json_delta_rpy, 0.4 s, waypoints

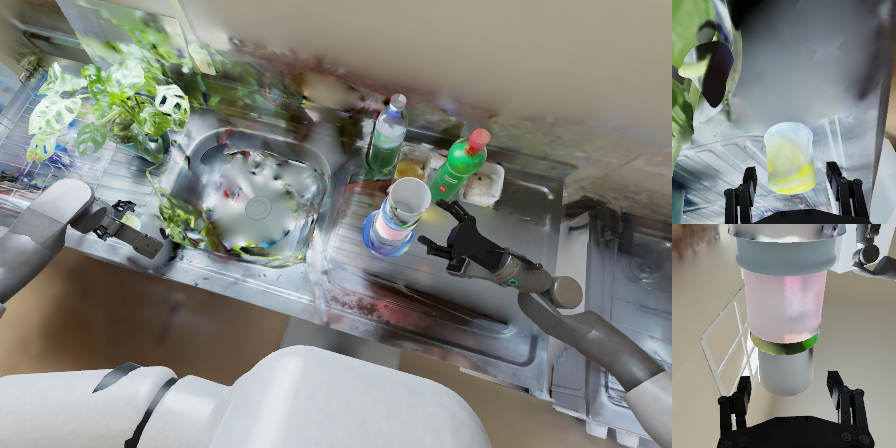R 369 -81 365, 22 96 19, -97 23 0, 72. L 239 612 175, 11 36 -93, -96 27 -1, 67. Camera 141 38 923, 30 8 -95, 27 -96 0

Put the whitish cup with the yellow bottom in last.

{"right": {"position": {"x": -0.1, "y": -0.1, "z": -0.1}, "grip": 1.00}, "left": {"position": {"x": 1.3, "y": 4.8, "z": -14.8}, "rotation": {"roll": 0.0, "pitch": 0.2, "yaw": 0.0}, "grip": 0.95}}
